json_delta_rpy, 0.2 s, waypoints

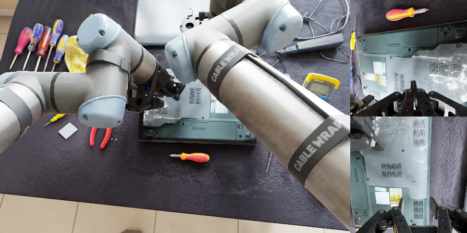R 603 -22 68, -13 -3 -99, 99 5 -14, 56. L 518 89 59, 2 -42 -91, -4 90 -42, 1. Camera 257 38 702, 30 7 -95, 10 -99 -4

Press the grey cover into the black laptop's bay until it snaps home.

{"right": {"position": {"x": 0.7, "y": 0.4, "z": 2.6}, "rotation": {"roll": 1.0, "pitch": 0.1, "yaw": -0.1}}, "left": {"position": {"x": -1.1, "y": 0.0, "z": -2.2}, "rotation": {"roll": 0.0, "pitch": 0.2, "yaw": 0.0}, "grip": 0.00}}
